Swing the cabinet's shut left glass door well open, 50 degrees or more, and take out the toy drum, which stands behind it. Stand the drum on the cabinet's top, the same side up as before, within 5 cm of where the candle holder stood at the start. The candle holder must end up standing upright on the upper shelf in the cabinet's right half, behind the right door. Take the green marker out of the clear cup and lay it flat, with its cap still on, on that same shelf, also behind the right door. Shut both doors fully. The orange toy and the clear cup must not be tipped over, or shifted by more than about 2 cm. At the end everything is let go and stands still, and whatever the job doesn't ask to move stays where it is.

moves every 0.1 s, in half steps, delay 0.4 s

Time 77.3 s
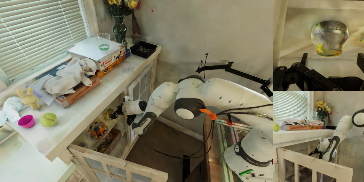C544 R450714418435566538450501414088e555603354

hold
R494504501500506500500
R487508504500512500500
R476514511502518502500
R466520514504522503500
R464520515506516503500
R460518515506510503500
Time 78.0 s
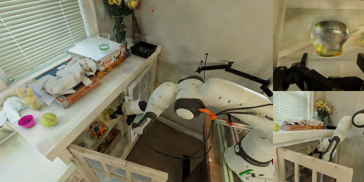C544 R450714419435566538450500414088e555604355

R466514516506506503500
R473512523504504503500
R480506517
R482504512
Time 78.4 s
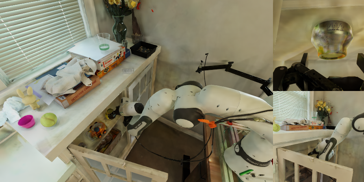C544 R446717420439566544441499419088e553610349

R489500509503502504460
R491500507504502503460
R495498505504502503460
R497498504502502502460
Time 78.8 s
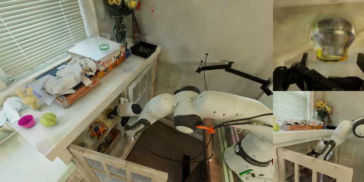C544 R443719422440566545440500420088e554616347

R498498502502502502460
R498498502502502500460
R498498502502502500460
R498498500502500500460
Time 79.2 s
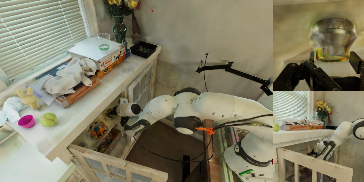C544 R442719423439565545440500420063e554618347

R496498497
hold
hold
hold
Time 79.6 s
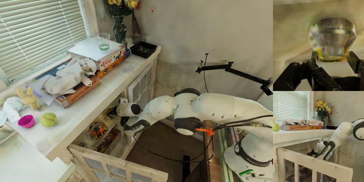C544 R442719424439565546439500420061e554619347

R506494499
R509490495
R518484486
R527480481
R531478478
R531478476
R525478475
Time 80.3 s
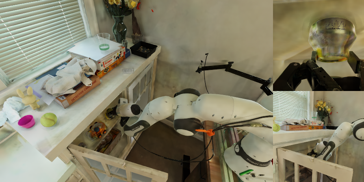C544 R442719423439564546440500420061e554619347

R525478475
R524480473
R526480471
R526480471
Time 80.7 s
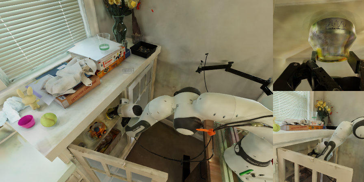C544 R444718423439563547439501420061e553617346

R522482473
R517484476
R513486478
R511486479
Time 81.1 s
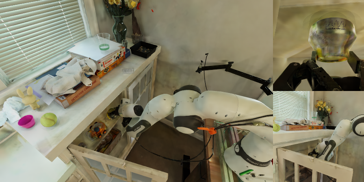C544 R446716421439563548439501421061e552613345

R511492481
R516500488499496496490
R519510496
R518514502
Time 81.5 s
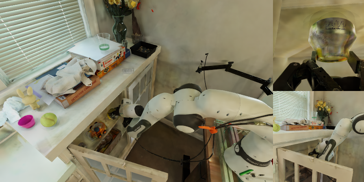C544 R447715420439563547439500421061e552610345

R513512508
R505508507
R497502504
R494500501
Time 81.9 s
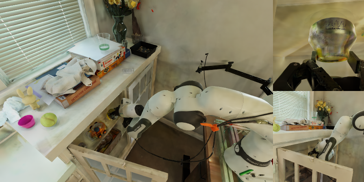C544 R447713417438564546440500420061e551606345

R494500501
R494500501
R494500503
R494500503
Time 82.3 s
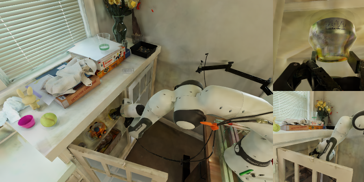C544 R449714418439565546440500420061e551605346

R496500503
R498502502
R500504502
R500506502
R500506502
R513500494498500498490
R524494485499498496490
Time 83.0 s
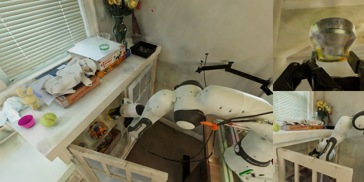C544 R449714418439564546440500420061e551605346

R548484472495498493490
R572472459493496491490
R574468459493498491490
R585456455492498487490
R593450450490498487490
R594450448490496487490
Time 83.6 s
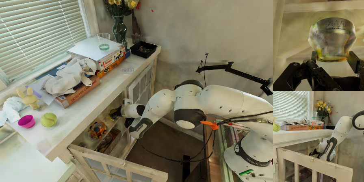C544 R451715417438565545441500419061e552604346

R614434444488496484490
R630420445488496484490
R644396448488498484490
R619412457492500487490
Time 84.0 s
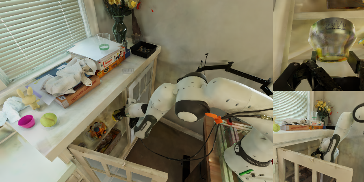C544 R458712414440567543443500418061e552595347

R622402460492500487490
R620388465491500489490
R627370472491502489490
R604394479493502491490
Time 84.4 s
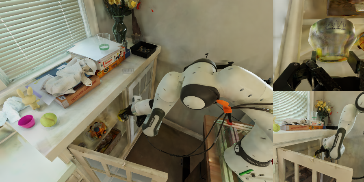C544 R472703409442572539445500417061e556578349

R596380488495504493490
R590372494495506493490
R580356506497508496490
R574340518497510496490
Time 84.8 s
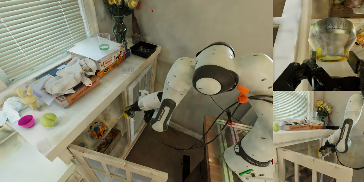C544 R482692406444574537445500416061e562562349

R569332525498512498490
R565330527498512498490
R563334526498512500490
R561338526498512500490
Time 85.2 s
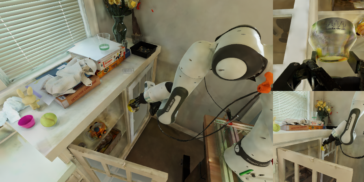C544 R491672409444574538444500417061e574545347

R554346535500512502490
R547352542500512502490
R530368560499512504490
R512382580499514504490
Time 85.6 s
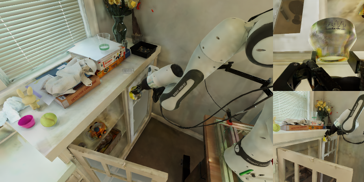C544 R495647416445572542440501420061e589531342

R494414588499512504490
R482444590499510504490
R471468585499510504490
R473490565497508504490
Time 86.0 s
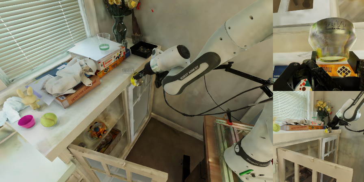C544 R498625425445569547436501423061e602524337

R465502566497508504490
R460506571497508504490
R455504583499508504490
R463504570497508504490
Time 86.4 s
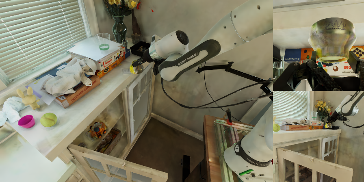C544 R496613438445567551433502426061e604524339

R463516570498506502490
R463524566498506502490
R466528562498506502490
R469528552496506501490
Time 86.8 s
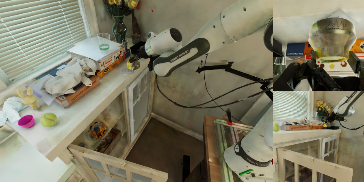C544 R491612448445565553432502427061e599528345

R476532541496506501490
R482532532496504501490
R487532522496504501490
R490528517496504501490
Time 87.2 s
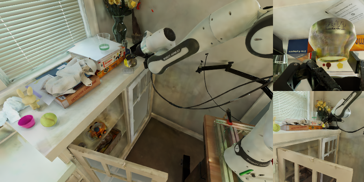C544 R486614456445564554431502428061e594532350

R492524515
R492522513
R495522509
R495522507
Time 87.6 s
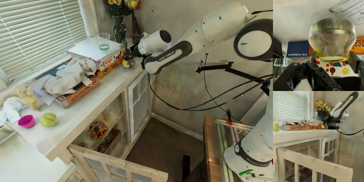C544 R483618461446564555430502429061e590537355

R497518504
R498512502497504504517
R500506502497504504517
R500504502497504504517
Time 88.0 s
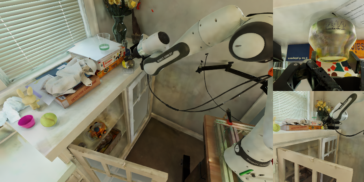C544 R482621462446564554430502429061e589539356

R500504500498504502511
R500506500
R500506498
R500506498
